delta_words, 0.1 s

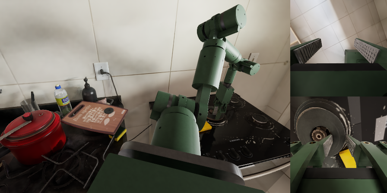R 451 560 680, -1 100 0, -5 0 -100, 38. L -489 592 -376, -27 96 7, 24 -1 97, 85. Base. Head -76 31. Camera 595, 0 53 85, 100 -1 0

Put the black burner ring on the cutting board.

R left 1 up 21 ccw 3 close 6 L right 0 B500500500 E501500
